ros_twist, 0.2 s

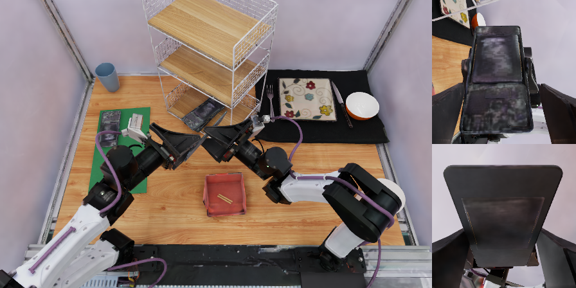R 267 49 287, 58 76 29, 16 24 -96, 75. L 237 88 299, 74 -67 -5, -18 -26 95, 87. Camera -162 5 971, 51 2 -86, 1 -100 -2

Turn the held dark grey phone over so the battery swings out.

right_twist: {linear: {x: 0.002, y: -0.001, z: 0.006}, angular: {x: 0.01, y: -0.03, z: -0.02}}
right_gripper: {position: 0.034}
left_twist: {linear: {x: 0.030, y: 0.039, z: 0.006}, angular: {x: 0.00, y: -0.02, z: 0.15}}
left_gripper: {position: 0.087}
